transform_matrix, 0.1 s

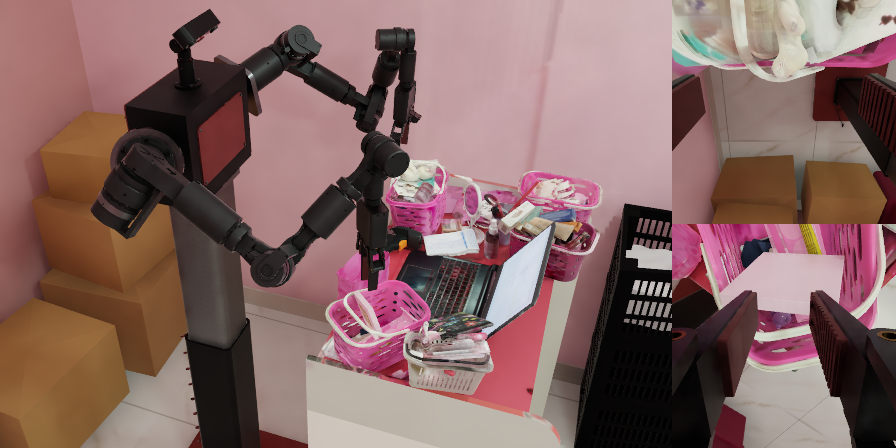R 477 -180 241, -1 0 -100, 64 -76 0, 32. L 365 465 232, -3 -1 -100, 1 -100 1, 86. Camera 869 -1471 1321, -29 77 -56, 94 35 0
right matrix: 0.764 0.645 -0.006 0.477 0.645 -0.764 0.000 -0.180 -0.004 -0.004 -1.000 0.241; gripper: 0.032
left matrix: 0.999 0.015 -0.031 0.365 0.014 -1.000 -0.007 0.465 -0.031 0.006 -0.999 0.232; gripper: 0.086

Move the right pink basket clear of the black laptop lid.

right matrix: 0.665 0.747 -0.003 0.479 0.747 -0.665 0.000 -0.124 -0.002 -0.002 -1.000 0.234; gripper: 0.033
left matrix: 0.999 0.015 -0.031 0.365 0.014 -1.000 -0.006 0.465 -0.032 0.005 -0.999 0.232
